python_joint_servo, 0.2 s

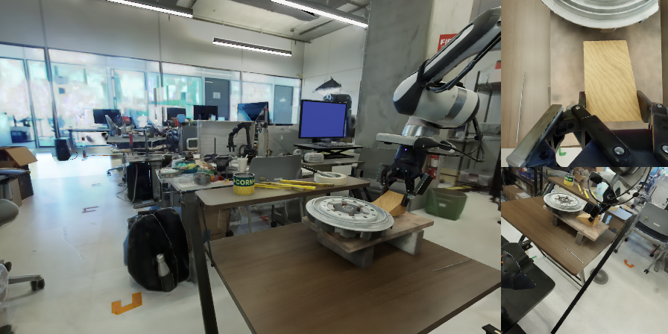R joints -13 53 -5 -77 27 123 53, 697 -137 128, 1 35 -94, 100 7 4, 61. Camera 243 530 358, 89 -40 -20, -40 -91 2
arm.servo_j([-0.235, 0.933, -0.082, -1.352, 0.476, 2.143, 0.924])
arm.gripper.move(0.061)

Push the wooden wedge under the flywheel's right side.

arm.servo_j([-0.211, 0.924, -0.071, -1.398, 0.478, 2.189, 0.937])
arm.gripper.move(0.021)
